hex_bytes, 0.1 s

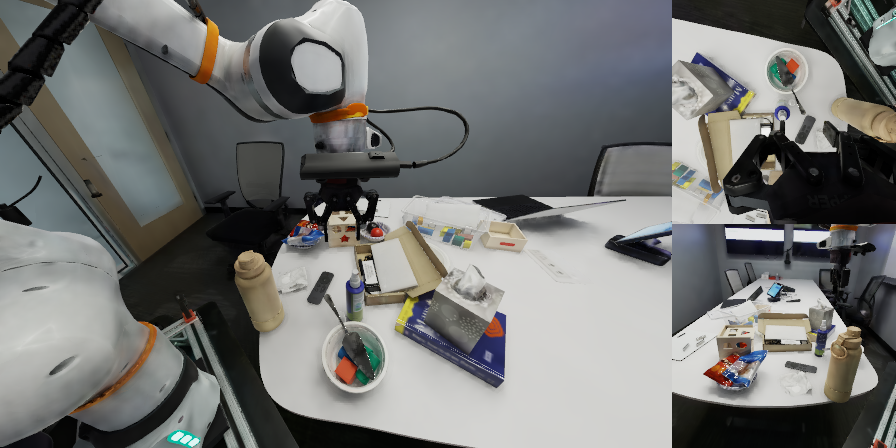R 3 249 346, -1 99 -10, -100 -1 -3, 61. Camera 570, -2 53 85, 100 4 0

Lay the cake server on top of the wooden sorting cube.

85F7F588781A8017544BB
